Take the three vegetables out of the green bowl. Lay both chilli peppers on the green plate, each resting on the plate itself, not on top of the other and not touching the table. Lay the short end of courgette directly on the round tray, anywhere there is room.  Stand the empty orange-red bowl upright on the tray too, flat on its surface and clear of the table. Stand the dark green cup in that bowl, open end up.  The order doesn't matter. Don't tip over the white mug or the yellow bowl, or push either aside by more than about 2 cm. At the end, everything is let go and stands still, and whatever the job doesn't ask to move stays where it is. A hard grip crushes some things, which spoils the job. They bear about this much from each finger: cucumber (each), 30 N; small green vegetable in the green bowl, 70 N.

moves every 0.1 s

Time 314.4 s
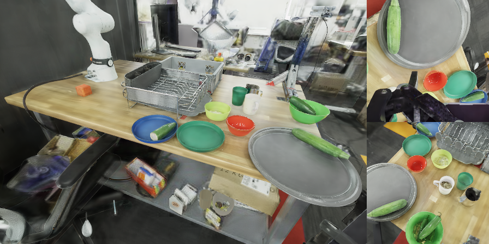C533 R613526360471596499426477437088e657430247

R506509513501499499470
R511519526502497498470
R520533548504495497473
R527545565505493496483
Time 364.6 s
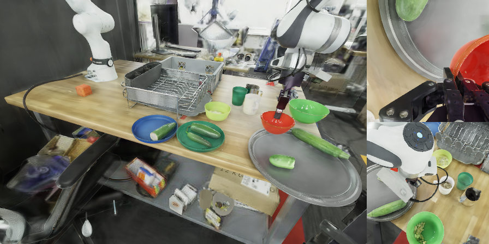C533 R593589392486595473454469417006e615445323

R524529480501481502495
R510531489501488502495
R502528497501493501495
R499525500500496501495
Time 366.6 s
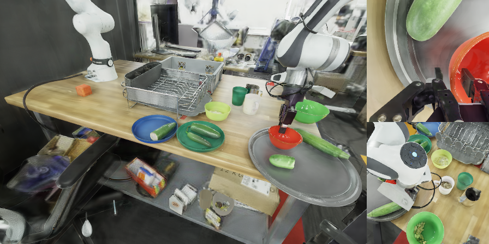C533 R597601388489595472467470411031e615449328

R500498499
hold
hold
hold
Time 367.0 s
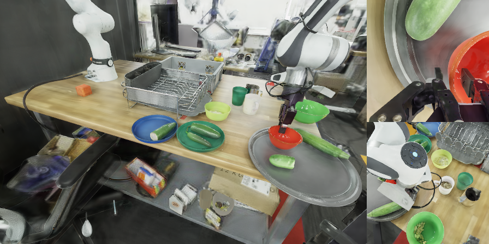C533 R597601388489595471467469411031e615449327

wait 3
R503486503
R504472507
R500456521506501498500
R496443533511500496500
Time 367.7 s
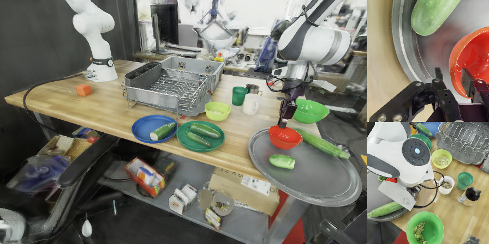C533 R597595392488596474467471410031e615447326

R486446550513500494500
R476454562514501493500
R469468572514501492500
R466481578513501492500
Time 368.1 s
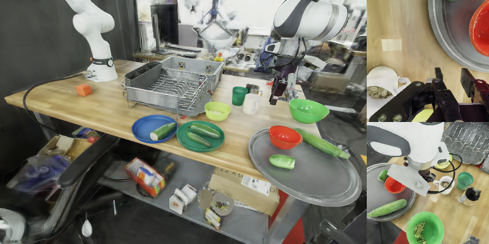C533 R589579410492599488467486407031e613445322

R466491583513502491508
R466498587513502491508
R467501588513502491507
R467501588513502491500
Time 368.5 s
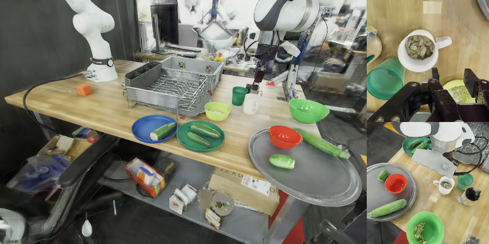C533 R577574432497600502466501406039e607453328

R473502578511502492500
R478503567510502493500
R488506546506502494500
R496508529504502495500
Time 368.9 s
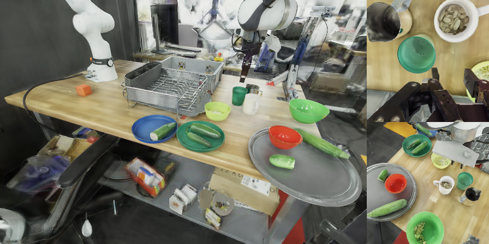C533 R570572449500599510467510406039e602463334

R501508517502502496500
R504507511501502496500
R504506507501502497500
R504506506501503497500
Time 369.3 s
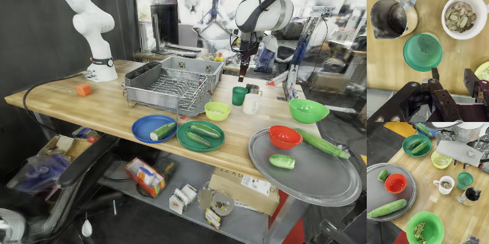C533 R570573451502599511466511407039e601467335

R503506504501502498500
R503505503
R502503502
hold
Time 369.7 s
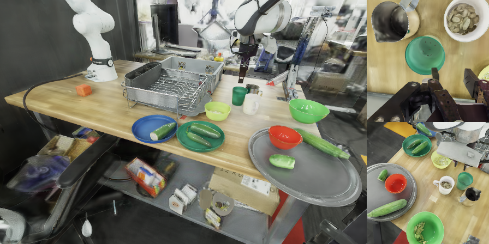C533 R570574452504599512465512407039e601468336

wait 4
R499499499
R499499499
R499499499
R499499499
R499499499
R501513500
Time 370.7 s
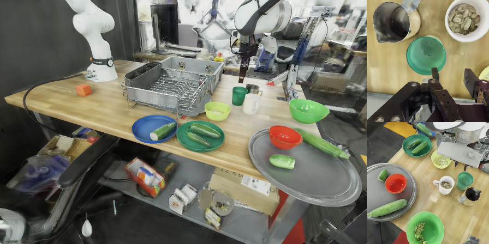C533 R570574452504599512465513407039e601468336

R503526501
R505537503
R505545505
R503543506
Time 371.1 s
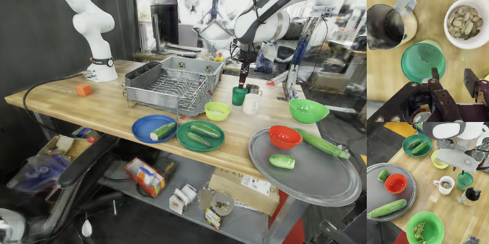C533 R572583452504599511465511407039e601472338

R501538508
R499530509
R498526510
R498518509
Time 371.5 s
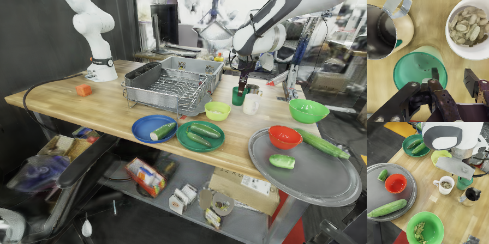C533 R573592452505599511465512407039e601477340

R497511509
R497506508
R497503507
R497503506501500501462
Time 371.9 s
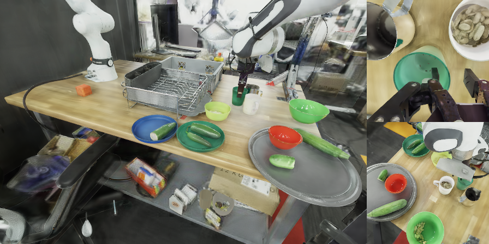C533 R573593453505599511465512407038e601479341

R498504505501500501462
R498504504501500501464
R499504503501500501475
R499503502500500501484
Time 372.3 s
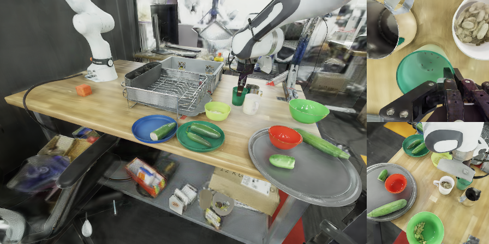C533 R572594454504599512465513407005e601480341

R499501501500500500495
hold
R500501498
R501487498
R501473498
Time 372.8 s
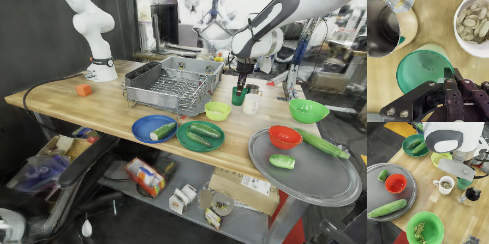C533 R572593455504599513464513407005e601479341

R501451498
R502431496
R503424493
R503424489
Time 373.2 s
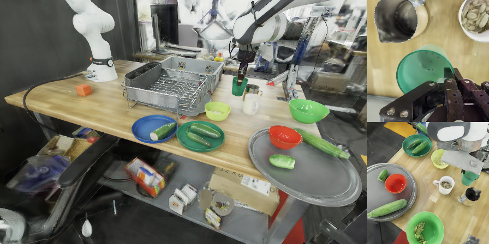C533 R571579458502599514464514408005e602475339

R505447487497499498496
R506469486497499498496
R507487486497500497496
R508496486497500497496
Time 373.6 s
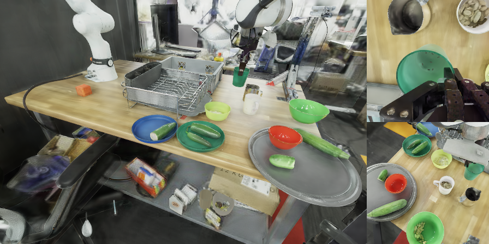C533 R570569457501599514465514407005e603469337

R508497487497500497496
R507495488498500497496
R507494490498500497496
R505493492
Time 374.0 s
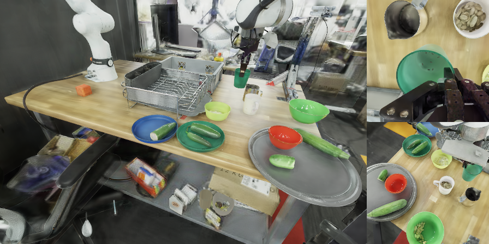C533 R571570455503599512465512407005e602469337

R504493494
R502495496
R501498498
hold
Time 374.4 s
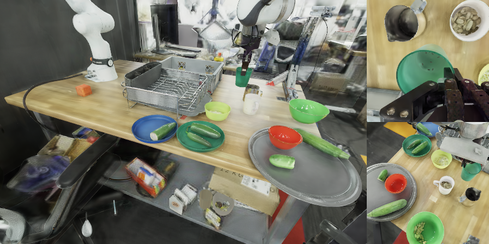C533 R572568454504599511466512407005e603467336

R500502501
R499502502
R499501502
R499501503
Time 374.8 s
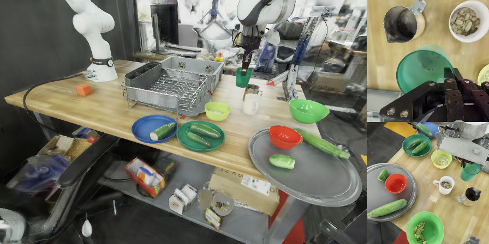C533 R572568454504599511465512407005e603467336

R499501503
R499501503
R499501503
R499501503
R502501486
R505500470501502500496
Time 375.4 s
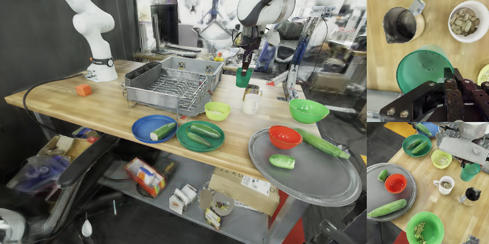C533 R572568453505599511465512407005e603465335

R511499443501503501496
R516496421501504501496
R521493402501505501496
R524490391500505501496
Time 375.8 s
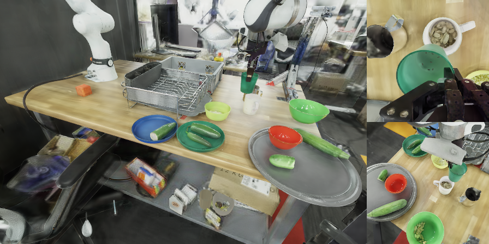C533 R575569437506599512461513409005e603453325

R526491384500506501496
R527494380500506502496
R526498383501505503496
R524500387501505503496
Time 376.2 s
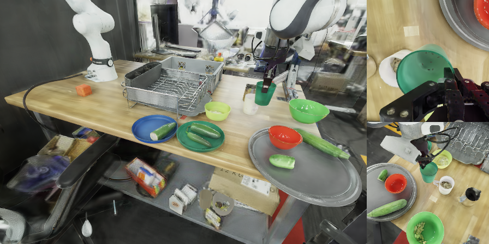C533 R582570407508599510456513411005e609437309

R523506393501505503496
R521511399502505504496
R517512416502505504496
R513512432502504504496
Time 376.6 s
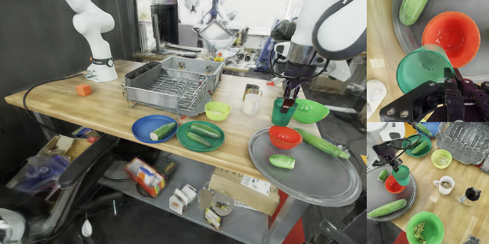C533 R588576378509599510452513413005e617429297

R508504459502503504496
R503498481502502504496
R501493496502501503496
R499492503503501503496
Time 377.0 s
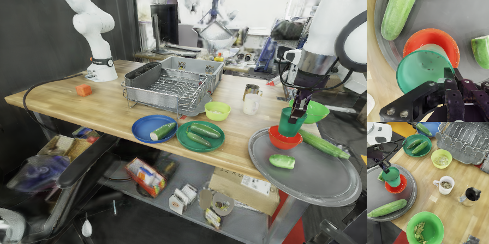C533 R589578370508599509450512414005e621428294

R499492504503501503496
R499493504502500502496
R499494502
R499496501
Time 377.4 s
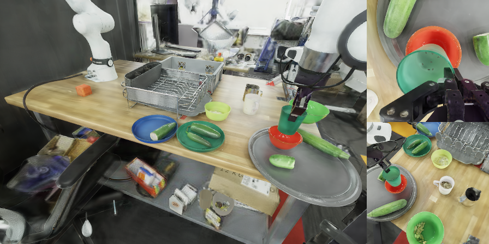C533 R589576371506599511449513415005e622427293

R500498500
R500500500
hold
hold
R500515501
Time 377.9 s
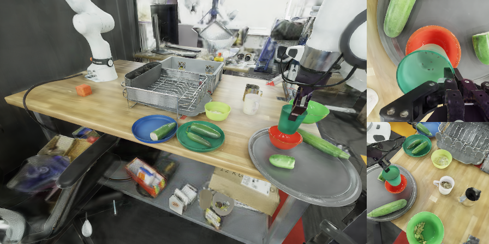C533 R589576371506599511449513415005e622427293

R501529501
R501541501
R502549501
R501547502
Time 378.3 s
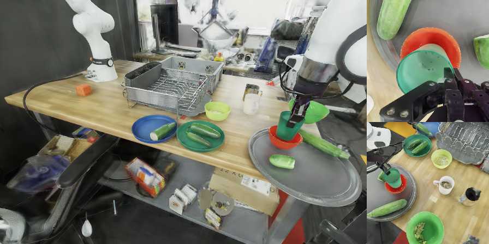C533 R589583370505599512449513415005e617429297

R500541504
R500529506
R499518508
R499511509
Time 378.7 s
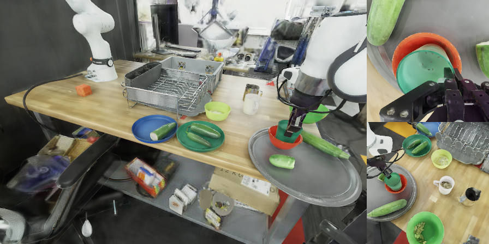C533 R590590369506599512450513415005e612433302

R498507508
R498507507
R498507506
R499507505499500500518
